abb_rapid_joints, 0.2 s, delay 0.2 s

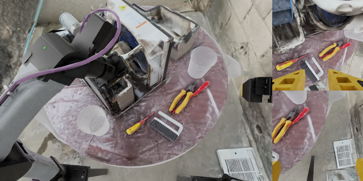R joints -12 77 98 -83 -5 -12, 276 -352 306, 47 -1 -88, 2 -100 2, 93. L joints -38 99 116 -77 -1 -69, 314 68 301, 41 -28 -87, 42 -78 46, 23. Camera 49 -21 736, 43 8 -90, 8 -100 -5
T_ROB_R: MoveAbsJ [-11.5,77.3,97.5,-82.9,-4.9,-11.7], vmax, fine, tool0;
T_ROB_R: g_MoveTo 93.0;
T_ROB_L: MoveAbsJ [-37.9,98.7,115.6,-77.0,-1.5,-69.2], vmax, fine, tool0;
T_ROB_L: g_MoveTo 23.5;

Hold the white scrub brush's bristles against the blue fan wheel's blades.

T_ROB_L: MoveAbsJ [-49.8,119.2,137.3,-86.6,0.8,-98.5], vmax, fine, tool0;
T_ROB_L: g_MoveTo 23.0;
